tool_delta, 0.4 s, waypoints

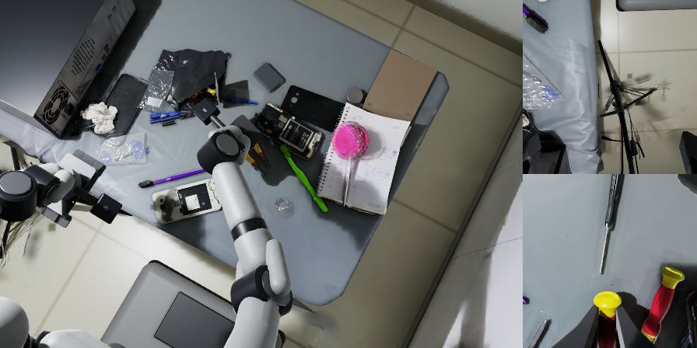R -73 1403 370, -8 98 19, 71 -8 70, 11. L -364 1246 230, 0 100 -2, -51 -2 -86, 89. Camera 1438, -1 98 21, 100 1 0

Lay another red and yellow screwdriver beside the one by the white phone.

R497513484498500498489 L500500500500500500499
